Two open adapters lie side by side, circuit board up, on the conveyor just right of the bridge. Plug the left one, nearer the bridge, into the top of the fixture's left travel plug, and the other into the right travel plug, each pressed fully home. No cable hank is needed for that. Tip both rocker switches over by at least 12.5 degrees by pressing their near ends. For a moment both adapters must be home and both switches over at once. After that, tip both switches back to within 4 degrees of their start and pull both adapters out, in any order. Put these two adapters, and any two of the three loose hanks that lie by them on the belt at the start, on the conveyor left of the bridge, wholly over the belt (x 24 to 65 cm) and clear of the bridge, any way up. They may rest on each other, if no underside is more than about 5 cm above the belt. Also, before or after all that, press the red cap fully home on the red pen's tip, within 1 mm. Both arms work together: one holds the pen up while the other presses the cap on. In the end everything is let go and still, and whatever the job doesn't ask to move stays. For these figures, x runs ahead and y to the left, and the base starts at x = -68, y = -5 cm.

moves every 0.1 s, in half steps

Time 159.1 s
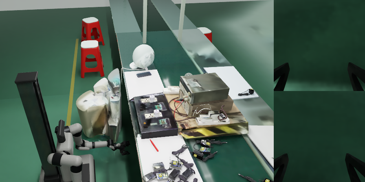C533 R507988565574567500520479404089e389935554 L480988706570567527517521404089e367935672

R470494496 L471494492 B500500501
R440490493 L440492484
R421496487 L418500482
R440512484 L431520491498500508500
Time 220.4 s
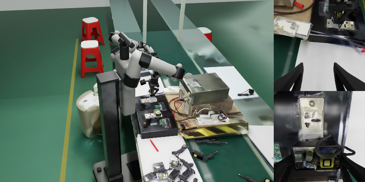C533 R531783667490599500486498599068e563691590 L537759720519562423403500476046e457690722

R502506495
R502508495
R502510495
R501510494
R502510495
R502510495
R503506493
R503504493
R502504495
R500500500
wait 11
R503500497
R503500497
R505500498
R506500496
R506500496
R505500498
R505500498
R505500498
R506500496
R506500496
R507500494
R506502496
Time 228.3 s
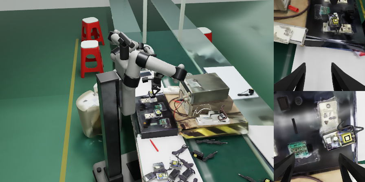C533 R533772651481598505505496600068e561682570 L534760712515562423402500481039e455687721

R518490425501526513493 L475506437512510503494
R515488426501524512492 L478502440512510503494
R512488424501524512495 L477504438511512505500
R510488428501524512493 L477506438511512505494
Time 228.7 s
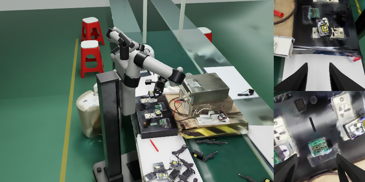C533 R537770637475596510522496598058e555677554 L530762698507567426401498489031e453681720

R512488429501526513493 L478504436510512502494
R510488428501526513500 L477504438510510502500
R507490431503526512492 L476506435512510503494
R503492434503524512492 L476506435512512503494
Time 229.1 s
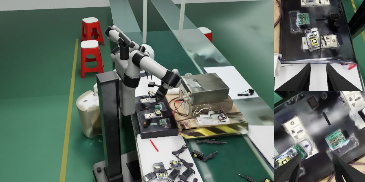C533 R538769624469594516538497592046e546672541 L526763684500572430400497497022e451678718

R500492436501524512500 L478506436510512502500
R495496441502526510493 L480508436509510504493
R488500442504526511493 L479510434509510504493
R487502446504526511500 L481510435510512502500
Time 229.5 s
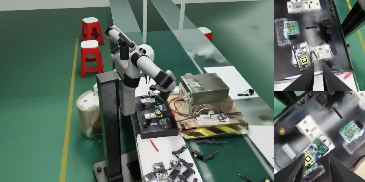C533 R538770612466591522553499585036e535669533 L521765671492576436400494505013e451678718

R483508449504528506493e445476476 L481516435510512502500
R477512453503528503492e444478478 L482524433508512501500
R483512455502526501495 L480526432505512502500
R487512459504526500493 L481532435505512502495
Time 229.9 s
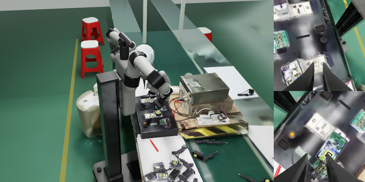C533 R534773602468590530568499573026e525666528 L516770658485580441401491513012e453684719

R467520457504528502493 L484536438508514501495e527544503
R468522459504526502500 L490532443509514500500
R466522463504526502493 L496536450511514500500
R469522462504526502493 L493542451511512500500
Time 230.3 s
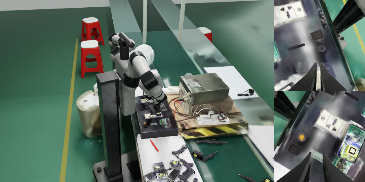C533 R528777596473589537579498561017e517665525 L515777650481584449402489519006e457692719

R466524459503528503495 L478544436505514504500e545556496
R466528454504530502495 L480546441503512503495e549548493
R462530453504530502495 L496546459507510499495
R466524459501524503500 L508536473507506494500
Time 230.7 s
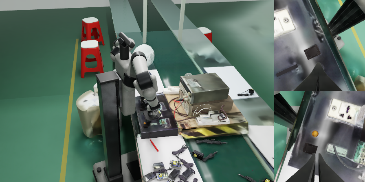C533 R520783586480587544591499542004e512665524 L510787638474585454405485527000e465704718

R475524473501520503496 L491532470
R478526486502516501500 L490534478e525516493
R474528489503514503500 L488534484e525510493
R483514499503508503500 L499516493
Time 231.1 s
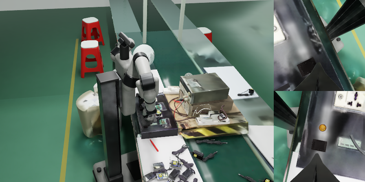C533 R517789582485587547595499533000e516667524 L507793633472584454405485529000e469708717

R491512505 L511502500
R493512512 L504502502
R495516511 L505502504
R497514507 L505500504e515486500
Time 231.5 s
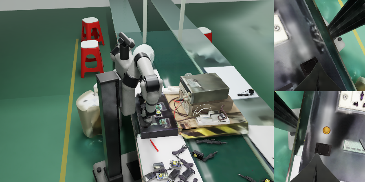C533 R515791583484587548595500532000e521669525 L507794633473585454405485529000e470708717

R500512509e516520494 Le517484501
R500512509e512520492
R489512506
R478508499498502505500
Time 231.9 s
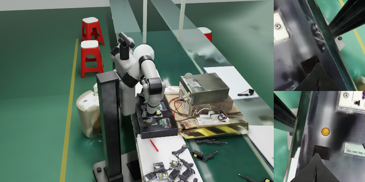C533 R515794584484587547595500532000e524673525 L508794634474585455405486528000e471706717

R497502503
R502498505 Le511490500
R502496505 Le511490500
R502496505
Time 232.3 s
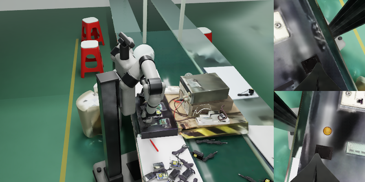C533 R514794584484587547595500532000e525674525 L508794634474585455405486528000e472705717

R502496505
R503498503
hold
hold
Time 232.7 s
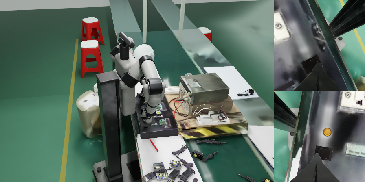C533 R514794584484587547595500532000e525674525 L508794634474585455405486528000e473705717

hold
hold
L501506498
L500510496
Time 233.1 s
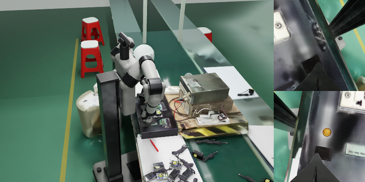C533 R514794584484587547595500532000e525674525 L508794634474585455405486528000e473706717

L498512495
L498512495
L495512496
L495508496
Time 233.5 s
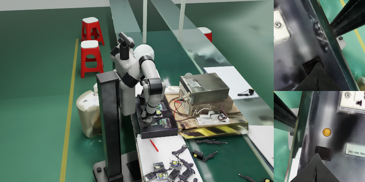C533 R514794584484587547595500532000e525674525 L509796633474585455405486528000e474707717

L495508496e512498499
L496508494e514496498
L499504497
L501504498
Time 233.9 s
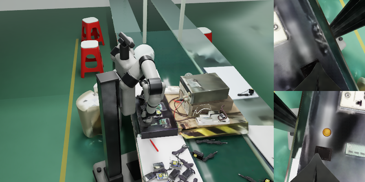C533 R514794584484587547595500532000e525674525 L508797632474585454405486528000e475707716

L498506499
L497508497
L497508497
L500500500
hold
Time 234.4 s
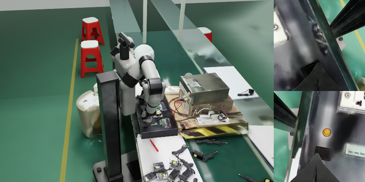C533 R515794585484587547595500532000e525674525 L508797632474585454405486528000e476707716

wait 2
R499502502 L499496502
L502492505
R501504503 L503488508
R499506502 L505484509
R499506502 L502486510
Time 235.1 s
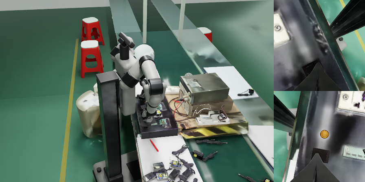C533 R515794586485587547595499532000e526674525 L508795632474585454405486528000e476705716

R497506501 L507492510
R500506500 L514494508e512488499
R498506499 L516494507e515490500
R499506497 L518496508
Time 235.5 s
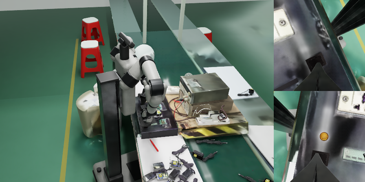C533 R515795587484587548595499532000e526675525 L510794634474585455405485528000e476703717

R499508497 L516496503
R500508496 L515498505
R497508497 L509502504
R497506497 L501508498
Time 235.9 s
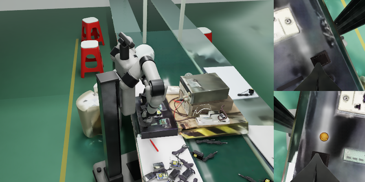C533 R515796587484587548595499532000e527676525 L512794634474585454405486528000e477704716

R499506497 L499506497
R499506497
R499508497
R497508497
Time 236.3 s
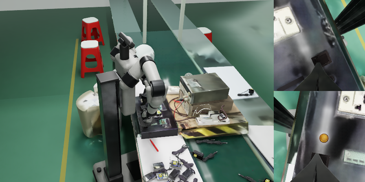C533 R515796587484587548595499532000e528677525 L513795634474585455405486528000e478704716

R498508495
R497506497
R499506497 Le509494500
R499506497 Le510492498
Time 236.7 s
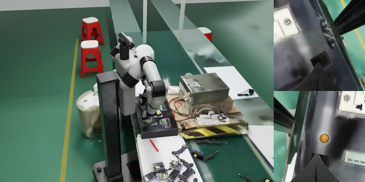C533 R515797588484587548595499532000e529678525 L512795634474585454405485528000e478704716

R498508499
R499508497 L505498502
R499508497
R500500500 L500500500
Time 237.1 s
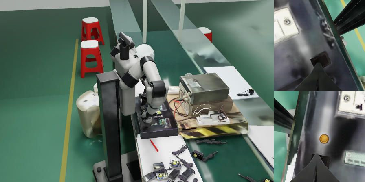C533 R515797588485587548595499532000e529678525 L512795634474585455405486528000e479703716

hold
hold
hold
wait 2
R501496494 L500502500
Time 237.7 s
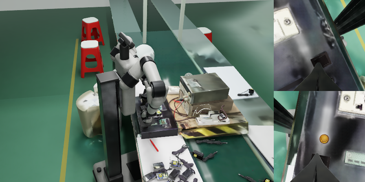C533 R515797588485587548595499532000e529678525 L512795634474585455405486528000e479703716

R501492492 L500502500
R501488492 L499504497
R498486490 L497504497
R494486493 L496506498
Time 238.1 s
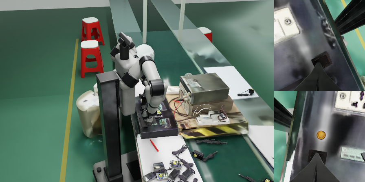C533 R516795586485587547595499531000e527676525 L512796634474585455405486528000e479704716

R499490493 L498504499
R504494495 L498504499
R509496495 L499504497
R511498494 L496504498
